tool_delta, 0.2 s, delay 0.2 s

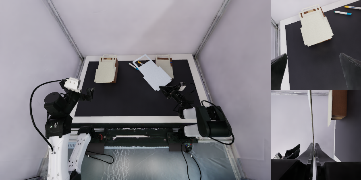R 163 675 398, -61 -4 79, 0 100 4, 2. L -304 540 332, 21 16 96, 95 20 -24, 93. Camera 855, -2 87 49, 100 3 0

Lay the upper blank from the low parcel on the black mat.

R443524480490436503498 L500500500
